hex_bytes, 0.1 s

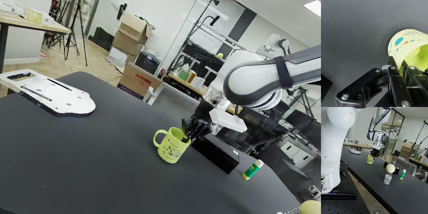R 249 262 480, 1 100 0, -95 1 -33, 7. Camera 343, 19 36 91, 88 -48 0

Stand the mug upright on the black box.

7FB7EF6FE800800800FFF
